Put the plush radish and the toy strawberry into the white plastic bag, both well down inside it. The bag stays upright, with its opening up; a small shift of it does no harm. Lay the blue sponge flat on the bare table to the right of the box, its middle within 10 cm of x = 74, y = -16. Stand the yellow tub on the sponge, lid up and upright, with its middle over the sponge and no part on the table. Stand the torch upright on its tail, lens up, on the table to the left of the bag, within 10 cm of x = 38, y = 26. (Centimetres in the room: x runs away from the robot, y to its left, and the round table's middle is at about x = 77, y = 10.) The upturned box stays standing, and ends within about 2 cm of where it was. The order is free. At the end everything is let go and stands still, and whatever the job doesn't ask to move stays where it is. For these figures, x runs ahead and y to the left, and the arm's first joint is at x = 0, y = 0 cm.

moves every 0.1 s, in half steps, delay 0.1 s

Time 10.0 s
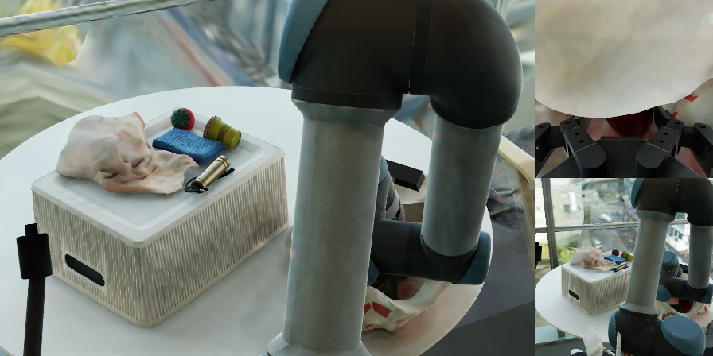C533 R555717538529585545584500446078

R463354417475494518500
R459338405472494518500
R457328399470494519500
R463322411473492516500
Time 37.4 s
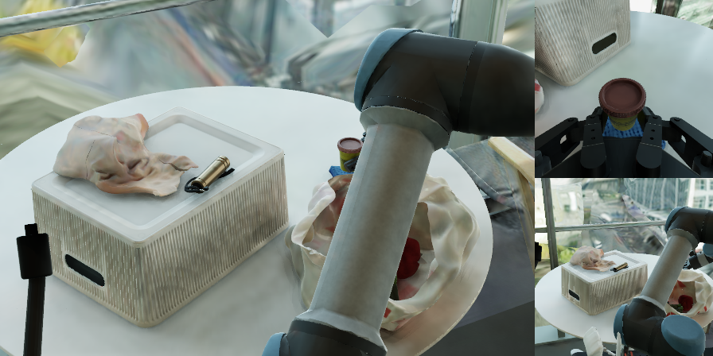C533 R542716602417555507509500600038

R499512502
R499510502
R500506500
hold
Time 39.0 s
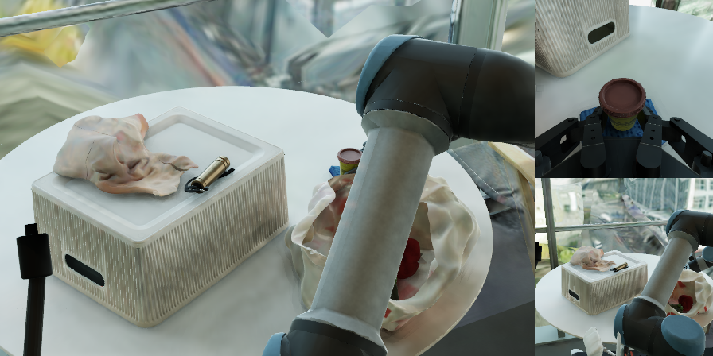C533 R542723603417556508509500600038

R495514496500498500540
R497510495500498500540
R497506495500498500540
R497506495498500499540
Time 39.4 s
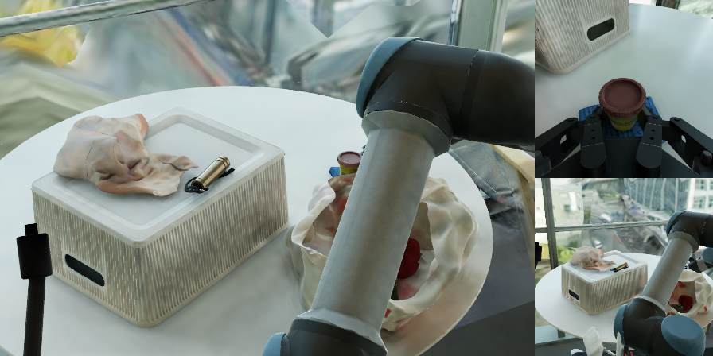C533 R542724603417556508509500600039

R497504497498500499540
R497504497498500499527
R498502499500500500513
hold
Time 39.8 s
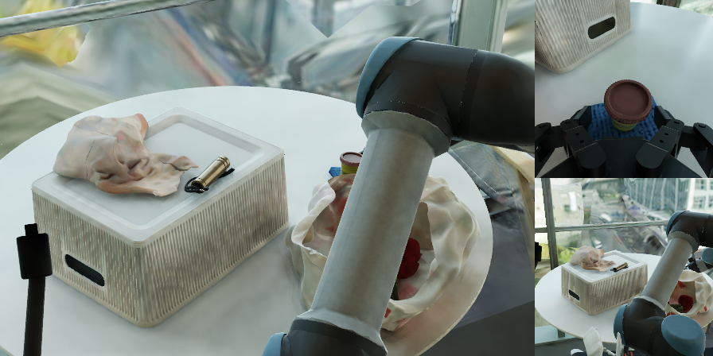C533 R542725602418556507509500600079

hold
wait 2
R510488501
R518478500
R538448498
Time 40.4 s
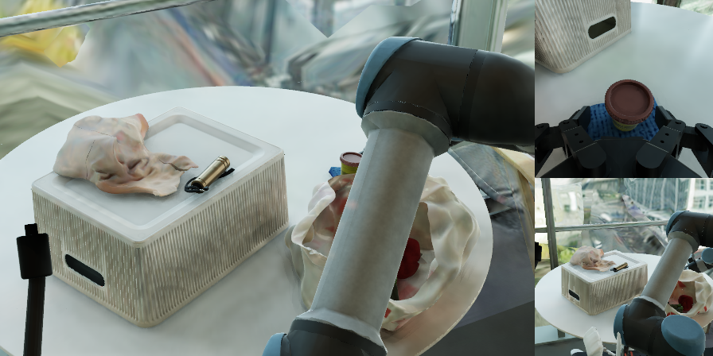C533 R542725602417556507509500600080

R557418498
R558382497
R552356497501502496500
R527346489500516484500
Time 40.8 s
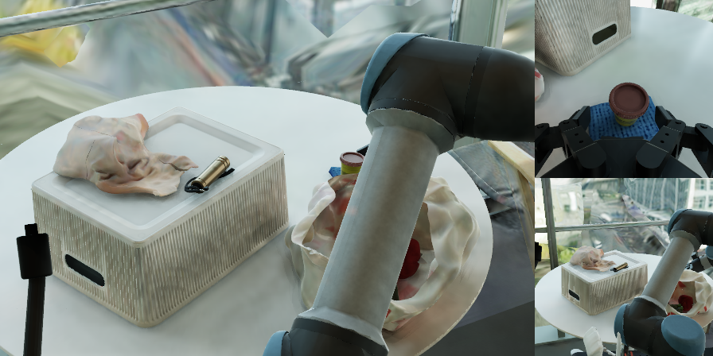C533 R546718601417556507509501600080

R503344481499528473500
R471356470495548456494
R443370459491564443494
R424382451485576435490
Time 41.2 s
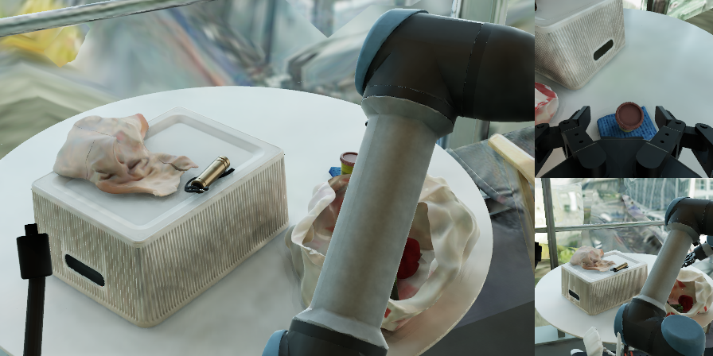C533 R547701599424564514519501598080

R412392446481584429490
R407398442474588428490
R404402440470592430492
R403408439463592432491
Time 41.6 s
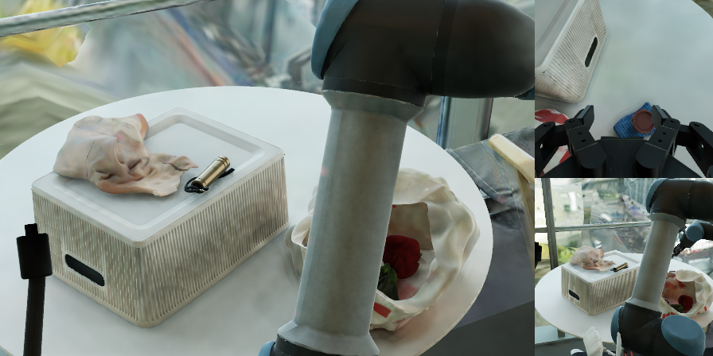C533 R537689593453584526549500587071

R401412437458592435493
R398420435451592440491
R395426432447592445492
R390434428440592450491
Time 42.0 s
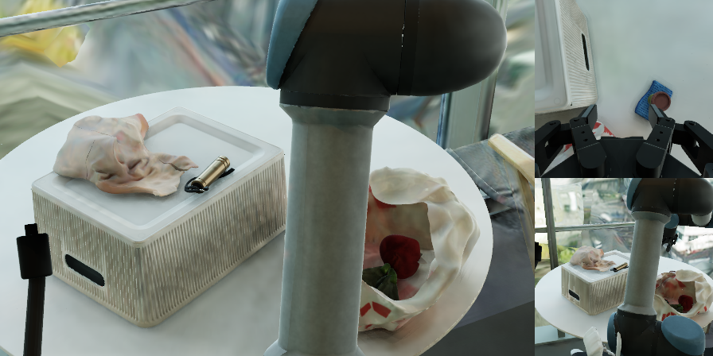C533 R525680585487597520577497563064

R387442426437592454492
R384456423433592462490
R380466422429592466492
R377478419427592475491
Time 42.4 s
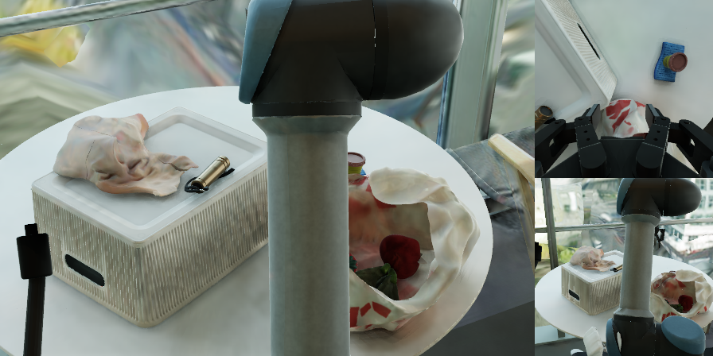C533 R509673576509599490596494526056

R373488418423594482492
R371496417422592489491
R370502416422592497493
R382520416432582500493
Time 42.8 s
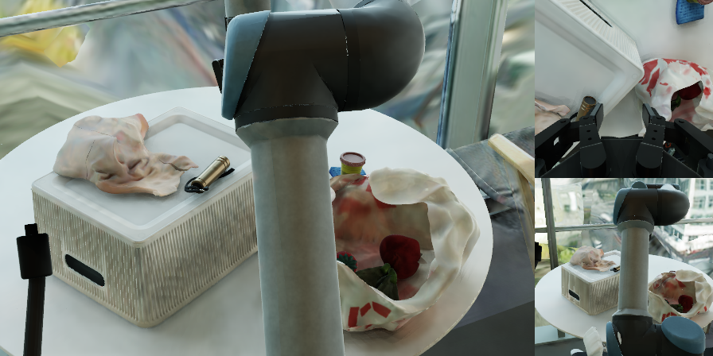C533 R496673567506592460599491495049

R395534419442570503494
R423542433461550503500
R449546446473532504500
R470536464485518503500
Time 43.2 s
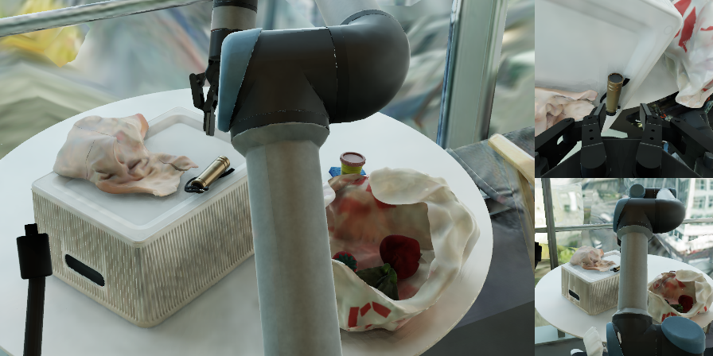C533 R483676558490579439594487468043

R484524479492510501500
R492510488
R497500495
R497496497
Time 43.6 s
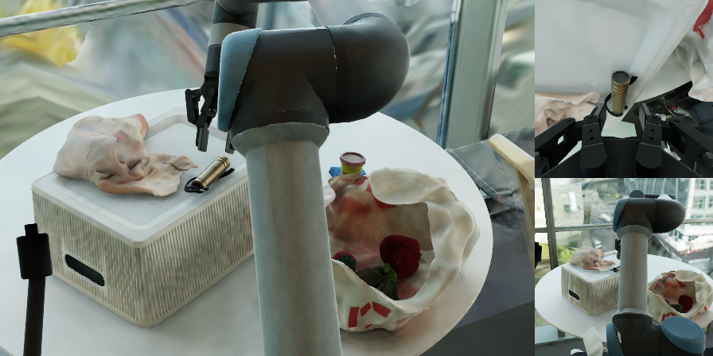C533 R481680554486575436592486463042

R498492499
R498492499
R500494500
R500496500
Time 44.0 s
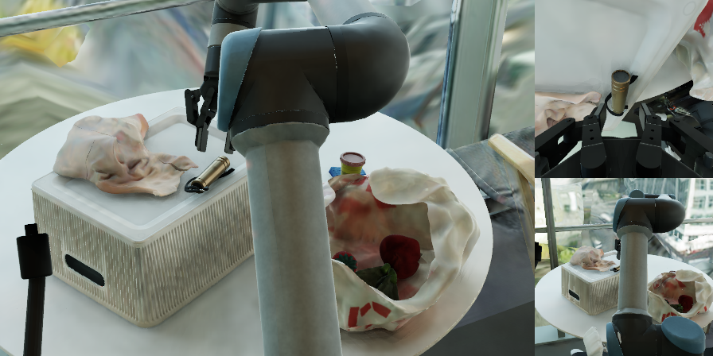C533 R481680554486575436592486463042

hold
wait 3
R500502500500506500500
R498504499500514500500
R495518490500516500500
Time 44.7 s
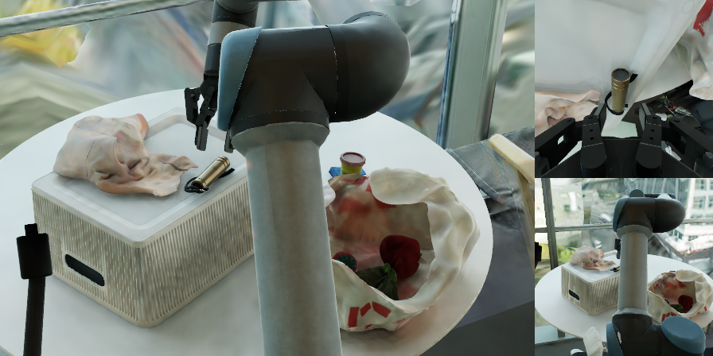C533 R480680554486576436592486462042

R494532482500516500500
R492544475500512500500
R493552471500508500500
R494546474
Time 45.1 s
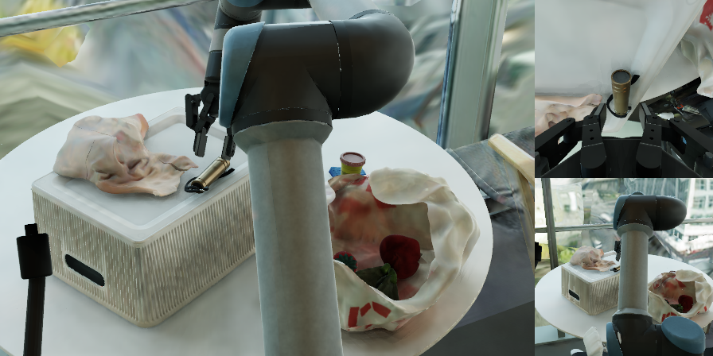C533 R479683552482576437589486457042

R495540478
R496528483
R498516490
R498508496500500500460
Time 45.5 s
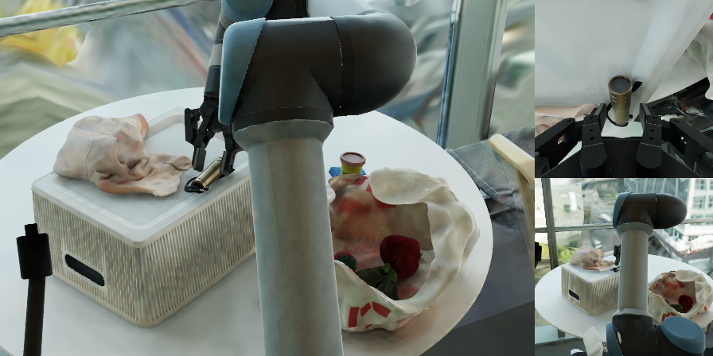C533 R479688549481576437588486456042

R498504499500500500460
R498502499500500500460
hold
R500502500500500500466
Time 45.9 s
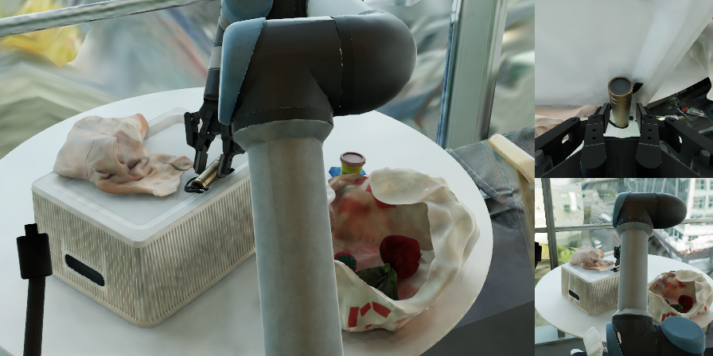C533 R479688549481576437588486456029

R500502500500500500476
R500500500500500500476
R500488500500500500476
R500474500
R500446500508500496490
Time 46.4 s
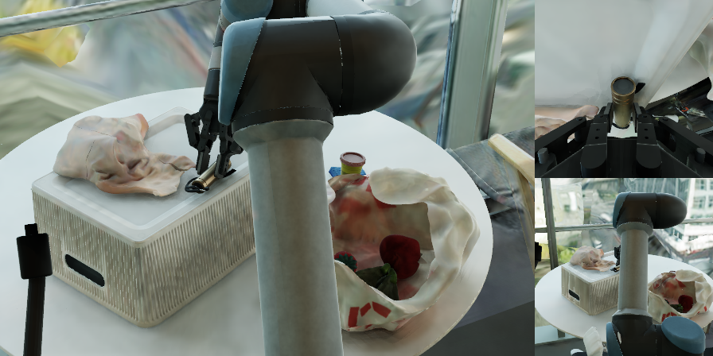C533 R479688549481576437588486456024

R502420501518500494490
R496408486533498489490
R493404471547498482490
R482412432560496475490
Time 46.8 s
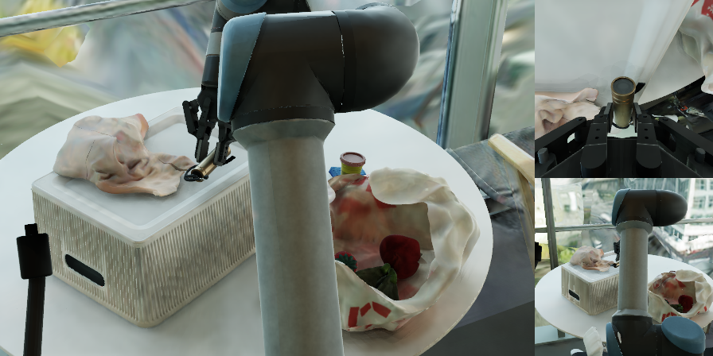C533 R478681548483580442588487455024

R473422399573496470490
R465436371582496465490
R461448351586498463490
R460472343590498461490
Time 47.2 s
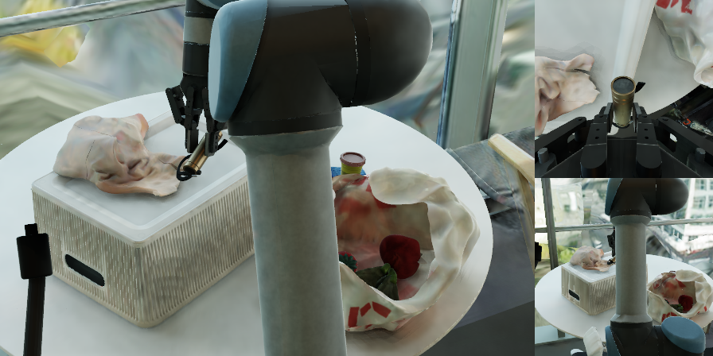C533 R475670536496596471588489453024

R460492343590500461490
R462520347592500460490
R462542350592500460490
R464566354592502460490
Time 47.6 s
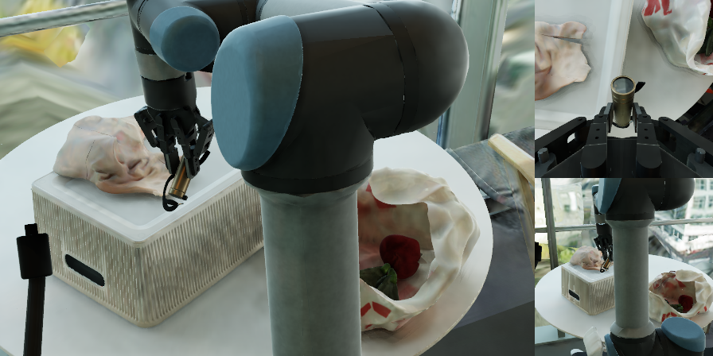C533 R469671517514599508586492450024

R465584358592502460490
R467606362590504458490
R469622366587504459490
R473640386575504464490
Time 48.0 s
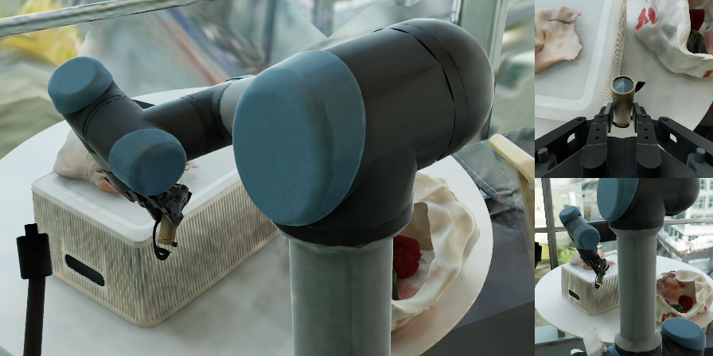C533 R465680502529588539585495447024

R478656403564502471490
R486662430547500479490
R490662453531500485490
R495638472518500491490
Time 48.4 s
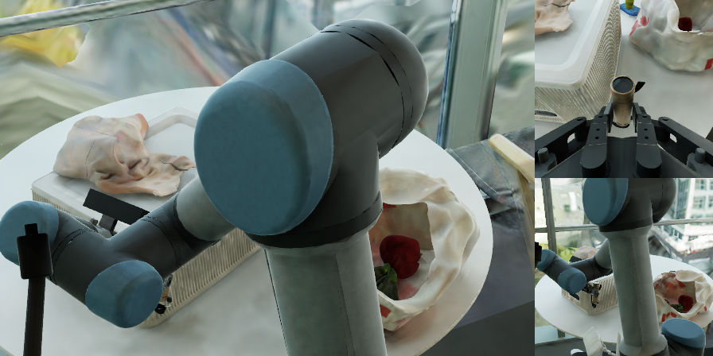C533 R462701489540568561584500446024

R499612483510500495490
R501576493
R501546496
R501526498
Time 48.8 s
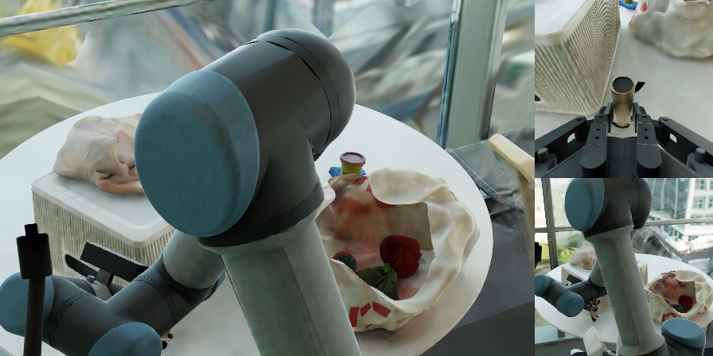C533 R462713487541565564584501446024

R500514500
R502508501
R502506501
R502504501
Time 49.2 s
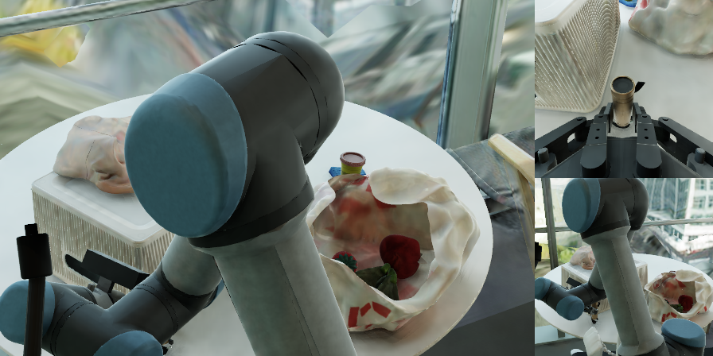C533 R462714487541565564584501446024

hold
hold
hold
hold
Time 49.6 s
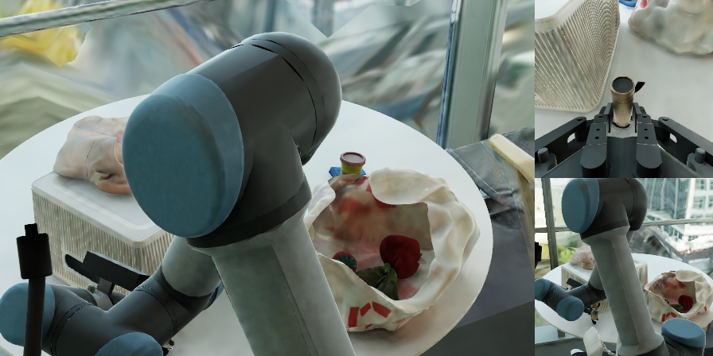C533 R462715487541564564584500446024

R500508500
R500518500
R497530500
R497540500
R498540499
R498536499
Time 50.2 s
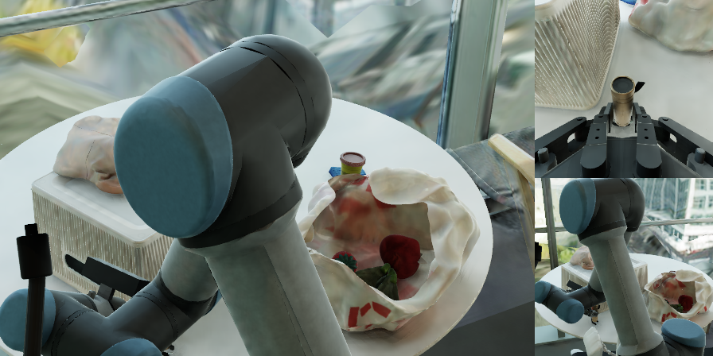C533 R462718487542564564584500446024

R498524499
R498516499
R498508499501500498527
R498504499501500498527
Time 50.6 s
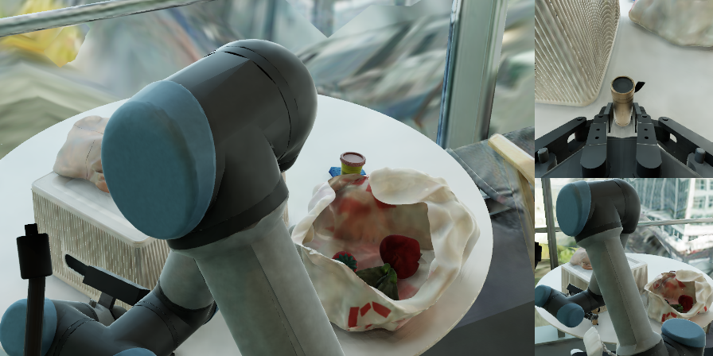C533 R462721488542564564584500446024

R500504497501500498527
R500504497500500500527
R500504497500500500525
R498502499500500500511
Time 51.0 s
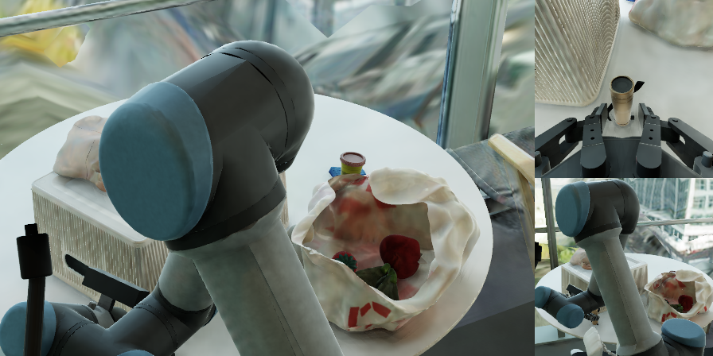C533 R462721487542564565584500446046

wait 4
R495488493
R490480487
R481450473
R473424461
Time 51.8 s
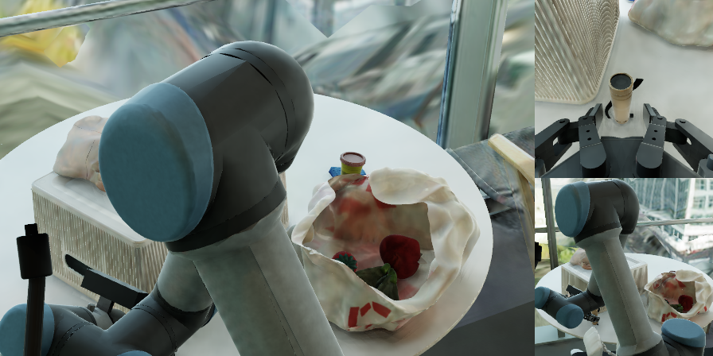C533 R461721486542564565584499446051

R470394459
R471372460
R476382469
R482398477
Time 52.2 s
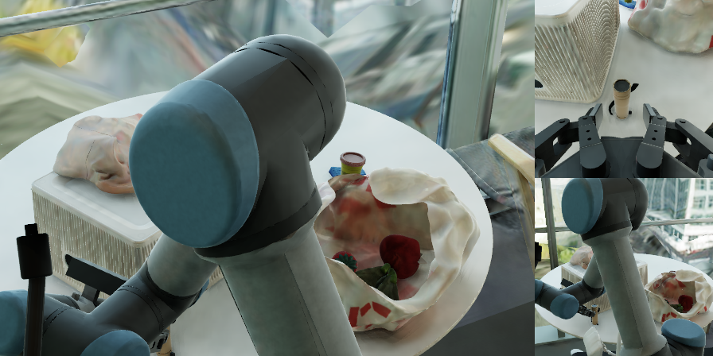C533 R458711482542564564584499446051

R489428485
R494452492
R495470496
R497482500
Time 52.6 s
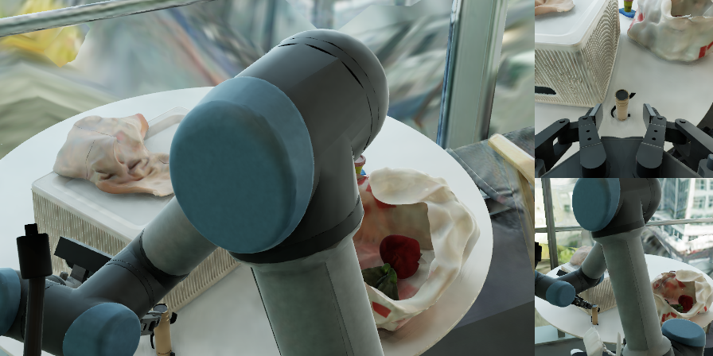C533 R457702479542564565584499446051

R497488500
R499490502
R499492502
R499494502
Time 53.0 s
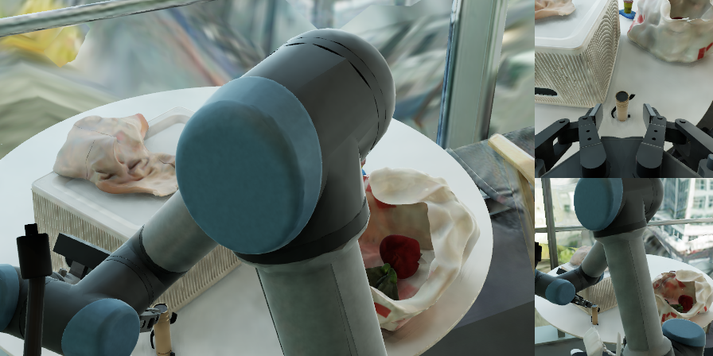C533 R456700479542564565584500446051

hold
hold
hold
hold
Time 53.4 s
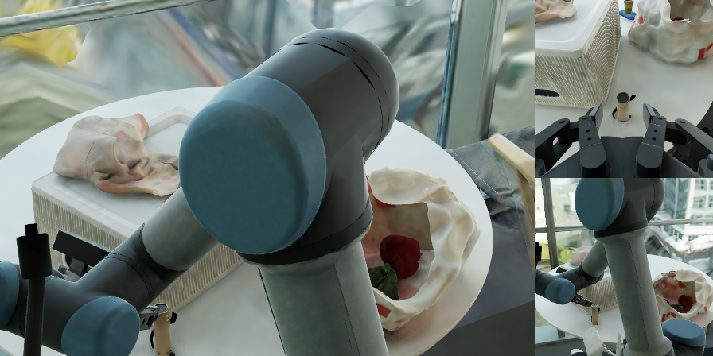C533 R456699479542564565584500446051

hold
hold
hold
hold
